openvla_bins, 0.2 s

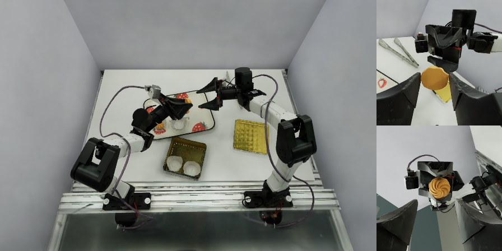R 50 -111 855, -98 4 21, 15 84 52, 60. L -7 -93 848, 78 -62 9, 41 39 -82, 42. Camera 952, 0 -50 -86

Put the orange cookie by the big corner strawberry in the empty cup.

128 128 128 127 128 128 183 128 128 129 127 128 128 87
